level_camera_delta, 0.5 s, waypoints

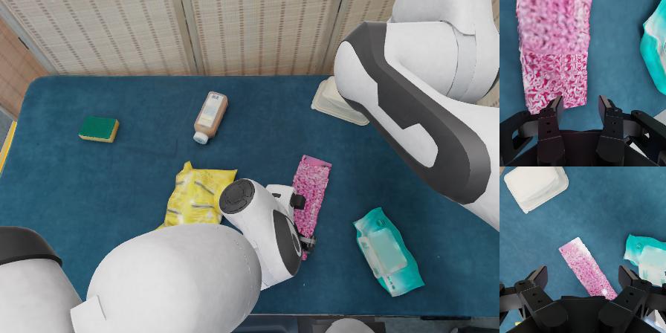R 226 578 343, 0 100 0, 62 0 -79, 85. L 101 827 118, 41 90 -12, 87 -43 -25, 43. Camera 882, -2 93 37, 100 2 0

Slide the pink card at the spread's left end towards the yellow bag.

R500500500500500500500 L502528506501500500482
